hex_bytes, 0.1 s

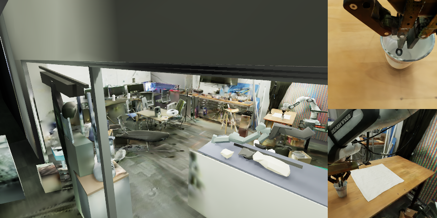R 2975 1383 3941, 0 100 0, 68 0 73, 8. Camera 1471, 0 29 96, 100 0 0

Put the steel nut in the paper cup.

7FF80181A800800800FFF
